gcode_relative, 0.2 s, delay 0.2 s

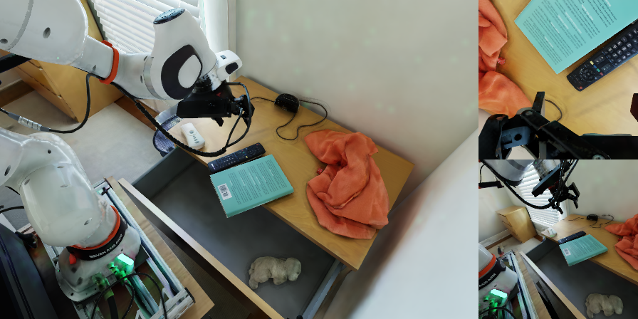R 443 -16 221, 30 -24 -92, -43 83 -35, 85. Camera 72 -433 807, 40 43 -80, 74 -67 1

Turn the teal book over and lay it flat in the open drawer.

G91 G1 X-9.2 Y-4.1 Z-20.4 A-4.3 B-0.9 C3.4 S84.6
